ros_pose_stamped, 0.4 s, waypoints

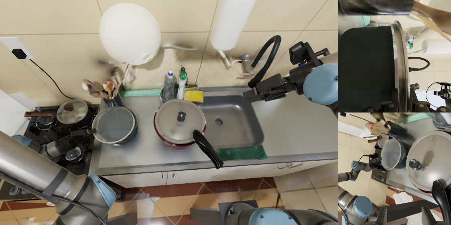R 361 -282 471, 10 75 -66, 17 -66 -73, 47. L 445 337 106, 37 -92 12, -4 11 99, 16. Camera 88 4 862, 51 -7 -86, -8 -100 3
right_pose: {position: {x: 0.3605, y: -0.2821, z: 0.4710}, orientation: {x: -0.908, y: -0.059, z: -0.080, w: 0.407}}
right_gripper: {position: 0.0474}
left_pose: {position: {x: 0.4448, y: 0.3374, z: 0.1063}, orientation: {x: 0.652, y: 0.128, z: 0.141, w: 0.734}}
left_gripper: {position: 0.0158}

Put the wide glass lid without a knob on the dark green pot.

right_pose: {position: {x: 0.3606, y: -0.2820, z: 0.4712}, orientation: {x: -0.908, y: -0.059, z: -0.081, w: 0.407}}
right_gripper: {position: 0.0478}
left_pose: {position: {x: 0.4448, y: 0.3384, z: 0.1054}, orientation: {x: 0.652, y: 0.127, z: 0.142, w: 0.734}}
left_gripper: {position: 0.0364}
